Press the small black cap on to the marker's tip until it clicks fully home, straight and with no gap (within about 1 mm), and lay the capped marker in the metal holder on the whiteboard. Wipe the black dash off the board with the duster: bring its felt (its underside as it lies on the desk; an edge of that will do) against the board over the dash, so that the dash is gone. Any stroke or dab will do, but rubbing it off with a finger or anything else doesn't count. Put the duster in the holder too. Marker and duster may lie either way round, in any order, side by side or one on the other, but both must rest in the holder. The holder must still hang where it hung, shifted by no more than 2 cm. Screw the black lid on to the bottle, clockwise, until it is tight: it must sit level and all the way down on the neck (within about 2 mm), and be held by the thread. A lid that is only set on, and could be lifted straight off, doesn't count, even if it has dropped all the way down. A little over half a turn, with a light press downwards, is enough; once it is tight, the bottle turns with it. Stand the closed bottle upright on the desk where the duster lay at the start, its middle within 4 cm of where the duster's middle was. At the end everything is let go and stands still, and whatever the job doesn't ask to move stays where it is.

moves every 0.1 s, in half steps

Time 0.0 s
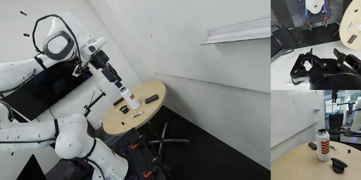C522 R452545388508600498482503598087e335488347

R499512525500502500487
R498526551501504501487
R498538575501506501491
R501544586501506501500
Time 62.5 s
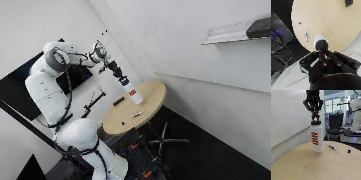C522 R420574513500600500522499598017e391483398

R589492481497494503490
R588494484499494501490
R588500486499494501490
R588504489499494501490
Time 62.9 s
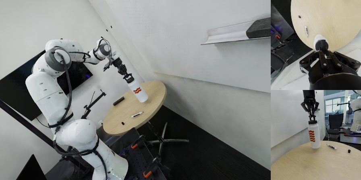C522 R433574509501600500521500598017e394483398

R585512492499494501490
R578518496
R562516502
R542524507
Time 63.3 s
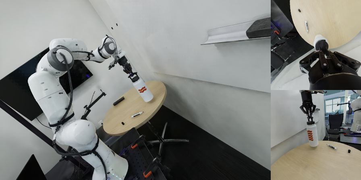C522 R443577506500600499521501598017e397484399

R528526512
R518528516
R514522515
R514520512
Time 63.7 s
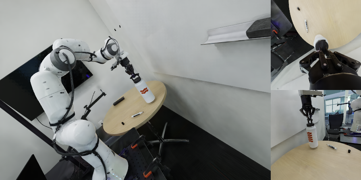C522 R444581507500600498521502598017e399486401

R512518510
R511514509
R511512506
R511512506
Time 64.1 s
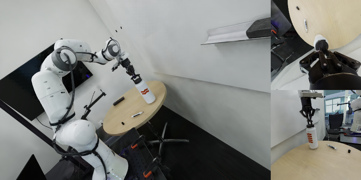C522 R445583507500600498521502598017e399486401

R511514506
R511516506
R510512505
R510508505
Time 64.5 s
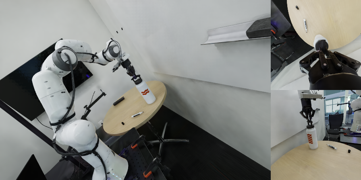C522 R445585508500600498521502598017e399486402

R510504505
R510504505
R511504503
R508504503
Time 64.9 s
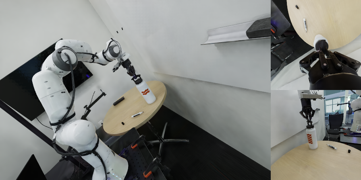C522 R445585508500600499520501598017e399487402

R507504502
R501504501
R499504501
R499504501
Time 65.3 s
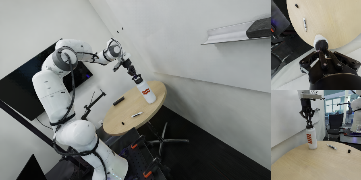C522 R446585508500600500519500598017e400487402

R499504501
hold
hold
hold
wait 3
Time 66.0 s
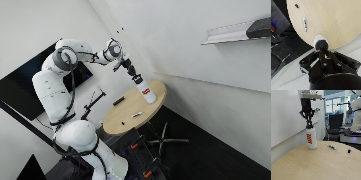C522 R446585508500600500519500598017e400487402

R500504500499500501540
R500504500499500501540
R500504500499500501540
R501498501500502500531
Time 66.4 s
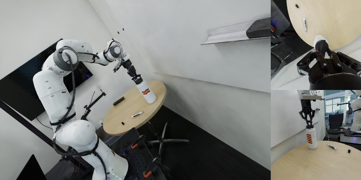C522 R446586508499600499519501598041e400487402

R503494500500502500522
R501490499500502500512
R500492500
R499494499
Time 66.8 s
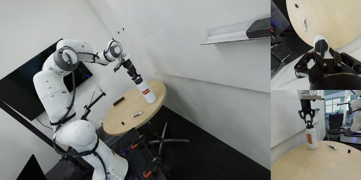C522 R446586509500600500519500598058e400487402

R497494497
R497496497
R497498494
R497498494
R497498494
R497498494
R496498496
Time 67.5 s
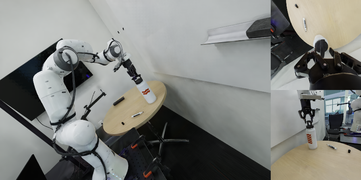C522 R446586508500600499519501598058e400487402

R497474497
R497450497
R482432487501498504486
R464424473503498506486
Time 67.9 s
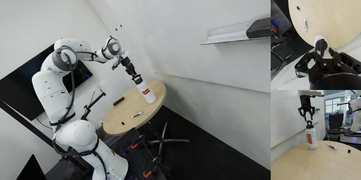C522 R445579508499600499520501598049e399486401

R445438458502498509490
R433456448502496511500
R425478436502494514500
R424492429502494514500
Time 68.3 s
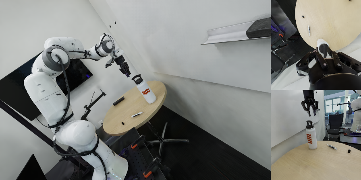C522 R436572503492600500520502598044e395481394

R425504425502492514500
R424512423502492514500
R425522425504492516500
R428532428506494516500
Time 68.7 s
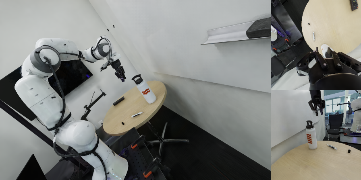C522 R424573494483599499518504598044e391478386

R436546434508494517500
R446560441509494516500
R455572452509494516500
R463582458509494516500
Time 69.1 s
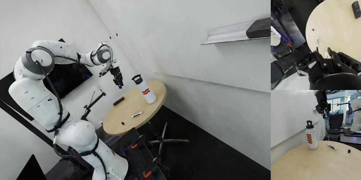C522 R414580486473596499516505599044e388476382

R472588466511494515500
R478592474511496515500
R485596481509496513500
R492602488509496513500
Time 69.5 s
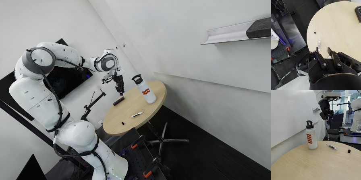C522 R409592481463593501514504599044e389476383

R497606494508496512500
R503608497508496512500
R507610502508496512500
R508610503508496512500
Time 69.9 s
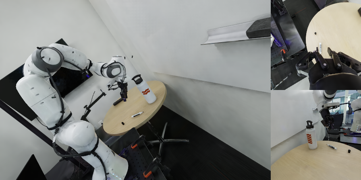C522 R407606480456590502512504599044e393479389

R510610505507496510500
R511612506507496510500
R510610507508496509500
R511608512508496509500
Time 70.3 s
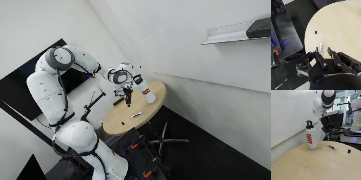C522 R407620479450586503511503599044e399484397

R512582513507498505500
R514574515506498503500
R514566515506498503500
R514562512507498502500
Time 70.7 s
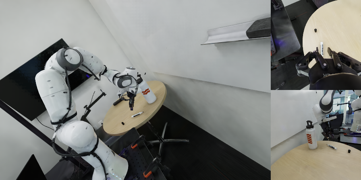C522 R407630479446584503510503599044e404489403

R514556512507498502500
R514552509506498500500
R514546509
R514542509506500497500
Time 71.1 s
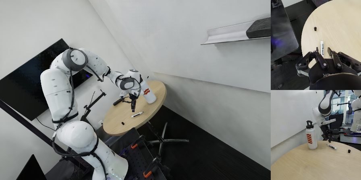C522 R407635479444583503510503600044e407492406

R512540508504500496500
R511538506504500496500
R511538506504500496500
R511536506504498496500
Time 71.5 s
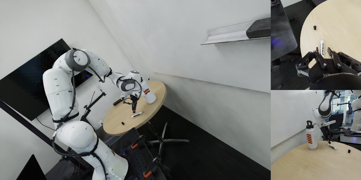C522 R407638480444583503510503599044e408493408

R513530505504498496500
R514526506504498496500
R514522506504500496500
R513520505506500495500
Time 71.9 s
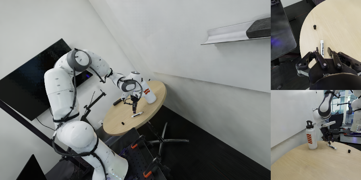C522 R407639480444583503510503599044e408494408

R514518503506500495500
R513518502504500496500
R510516499
R506512497
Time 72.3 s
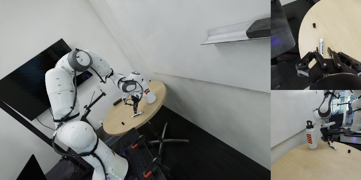C522 R408641480445584505510501600044e409495409

R501506499
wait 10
R501508499
R501516499
R501524499
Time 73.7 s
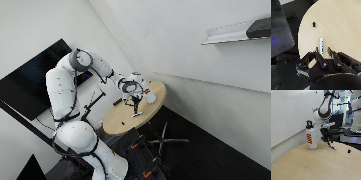C522 R408642481446584505510500600044e410496409

R501524499
R501528499
R500530500
R501530501
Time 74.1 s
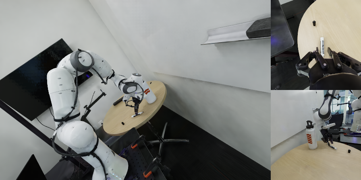C522 R408644480446584505510501599044e410497410

R500532503
R501530504
R501524507
R501518507
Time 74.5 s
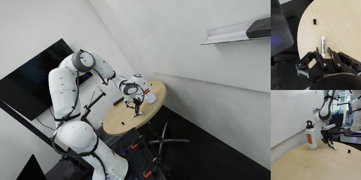C522 R408647479446584505510501599044e411498411

R501514510
R501512510
R501512510
R501512510
R500512508
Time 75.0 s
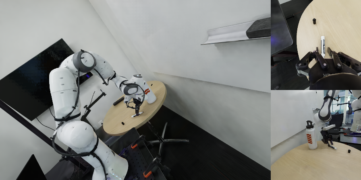C522 R408647480446584505510501599044e411498412

R500508506
R501506504
hold
hold
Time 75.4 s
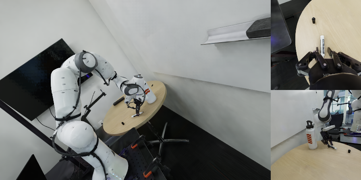C522 R408649481445584505510501600044e412500413

hold
R500496497
R500496497
R500496497
R500496497
R500496497
R500496497
R500496497500500500460
R500496497500500500460
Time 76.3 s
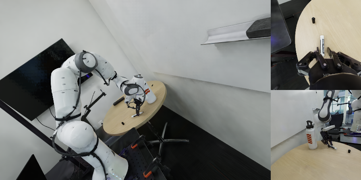C522 R409649481445584505510500600035e412500413

R500496497500500500460
R499496496500500500470
R497496497500500500480
R497496497500500500484
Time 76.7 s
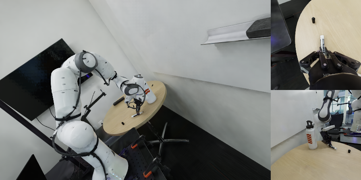C522 R409649481446584505510500599016e412500413

R497496497500500500484
R497498497500500500484
R497498497
hold
hold
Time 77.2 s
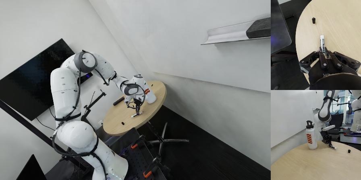C522 R409648480446584505510500600016e412499412

hold
R500482500
R500464500
R500442497496500487490
R499428493492502477490
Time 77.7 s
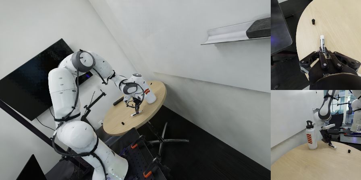C522 R409644481447585506510499600016e409496410

R499426487487502463490
R501432483483504453490
R501442480482506446490
R502450479484508444490
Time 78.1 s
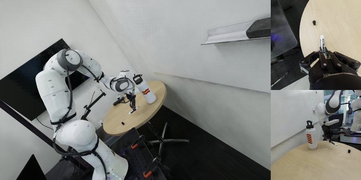C522 R409634480466594500511504599016e399488404

R505456479484508444490
R509458481487508444490
R512460483487508444490
R513462488489508444490
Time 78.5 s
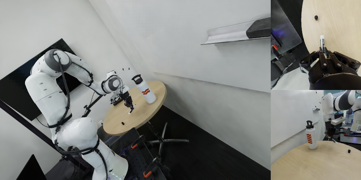C522 R409628477494599492514509599016e390483399

R513464491491510446490
R512466489491510446490
R513468488491510446490
R513468488489508444490
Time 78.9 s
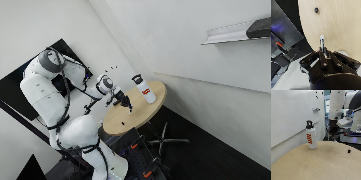C522 R409624475520597488519509598016e384481396

R515470489491508443490
R517472492491508443490
R519476496492508442490
R520482501492506442490
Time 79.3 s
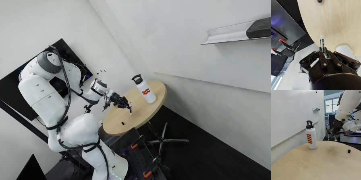C522 R409621470544588482524508597016e380481396

R520494506494506443490
R518506511494506446490
R518518513496504449490
R518526516495504450490
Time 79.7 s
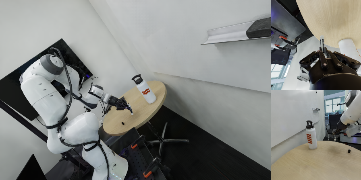C522 R409620467562575478528506596016e376483401

R518538516496502449490
R515546516496502449490
R512538522499500460490
R512538527500500470490
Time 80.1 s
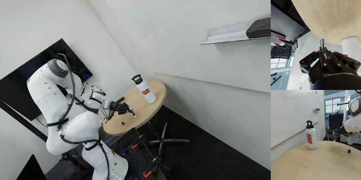C522 R409626465575561474530504595016e371490409

R513532532502500479490
R514526533503500483490
R513524532502498485490e466538537
R513518529502498487490e465534530
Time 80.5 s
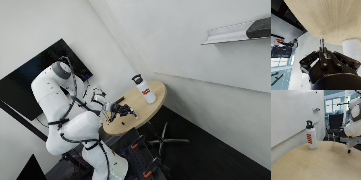C522 R410630465577558474530503595016e369493414

R510518529502498487490
R506522527503498492490
R503520527505498493490
R505522526505500493490
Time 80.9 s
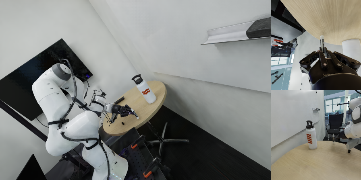C522 R411632465579556474530503595016e367495415

R505522528506500495490
R505520528504500496490
R505518528504498496490e474524516
R503514527504498496490e473522514
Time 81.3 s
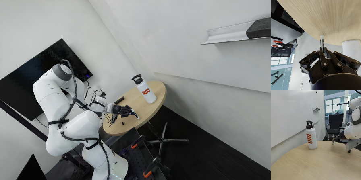C522 R411633465579555474530502595016e366496416

R502512526504498496490
R502510526
R503510524
R503510521
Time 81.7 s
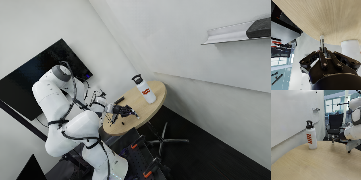C522 R411634467580555475529501596016e364497417

R502508514
R500506508
hold
hold
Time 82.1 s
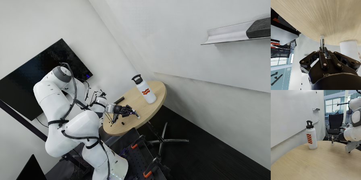C522 R411635469580554475529501596016e363499418

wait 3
R500498497
hold
hold
R500498497
hold
R500498497500500500528
R500498497500500500528
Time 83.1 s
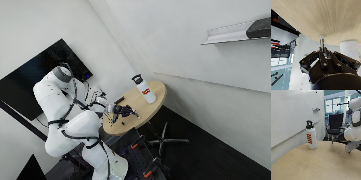C522 R411635469580554475529500596022e363499418

R500498497500500500528
R500498497500500500518
R500498497500500500509
R500498497
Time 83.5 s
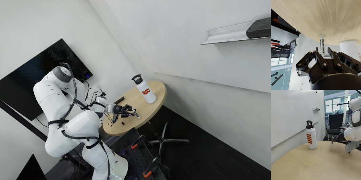C522 R411635469580554475529500596045e363499418

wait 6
R479490506
R460482513
R431478517500496508500
R414474519498490513500
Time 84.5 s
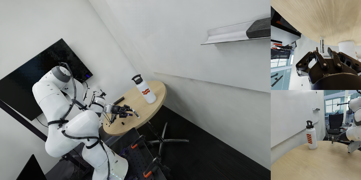C522 R405634470579557477528499596045e362497416

R404476517496482522500
R403480513495476530500
R411488506494472535500
R419494501496470537500
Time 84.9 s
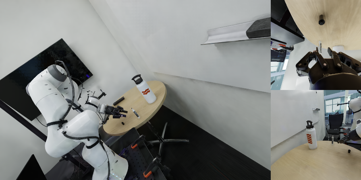C522 R391631473573567486517502598045e362493411

R422500498498468540500
R421504497498466540500
R444504495497474530500
R449506495499474525500
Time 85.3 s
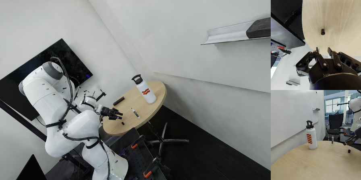C522 R379632473561579496503503600045e364487405

R455512498499474523500
R457516501501474521500
R466514501501478516500
R479516503500482511500
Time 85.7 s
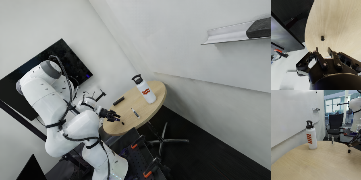C522 R373634473553585503493501600045e366486402

R487518504500486508500
R493522507500488506500
R495522507498490504500
R495524507500492503500
